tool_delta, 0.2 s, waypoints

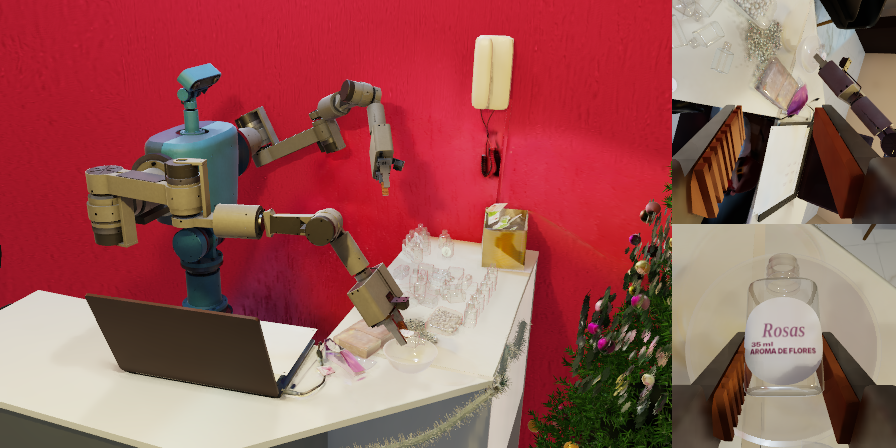R 144 746 1348, 55 81 -22, -38 0 -93, 27. L 128 538 1754, 8 67 -74, 3 -75 -67, 31. Camera 821, 0 34 94, 100 0 0

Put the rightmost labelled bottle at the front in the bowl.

R495499509500500500496 L500500500500500500501
